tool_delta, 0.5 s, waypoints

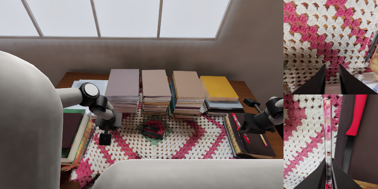R 438 543 308, -20 97 14, 98 21 -3, 8. L -141 576 334, -9 99 6, -100 -9 0, 19. Base. Camera 672, 0 72 69, 100 0 0

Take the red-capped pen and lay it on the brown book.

R508562488484503504492 L500529515482501507499
